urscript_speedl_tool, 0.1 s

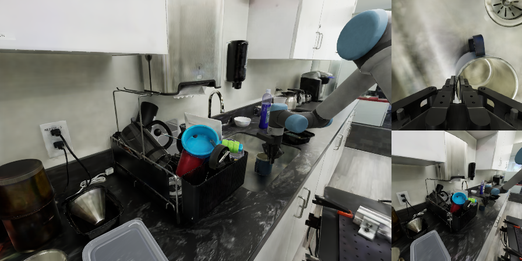R 399 492 889, 0 100 0, -45 0 89, 6. Camera 588, 0 34 94, 100 0 0

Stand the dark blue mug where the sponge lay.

speedl(in_tool([0.000, 0.000, -0.029, 0.02, 0.00, 0.02]), a=5)
rq_move(255)
